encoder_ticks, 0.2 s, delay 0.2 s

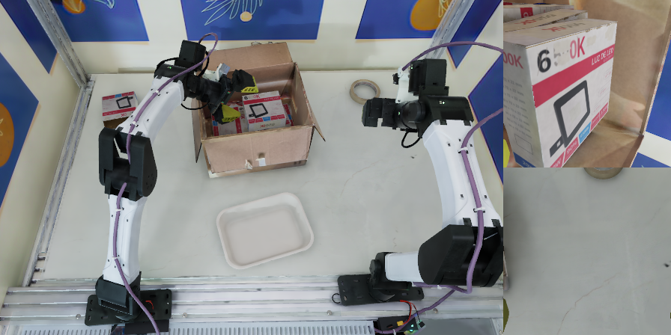R joints -7 75 78 -55 0 3, 344 -349 253, 60 -7 -80, -15 -99 -3, 93. L joints -20 133 123 -46 52 -44, 474 -9 186, 6 -85 -52, 10 -51 85, 93. Camera -175 18 942, 51 -3 -86, -7 -100 -1
1973,2907,2932,1427,2048,2080,93,1820,3559,3446,1529,2640,1552,93

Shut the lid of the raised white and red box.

1973,2907,2932,1427,2048,2080,93,1812,3586,3556,1423,2616,1551,93
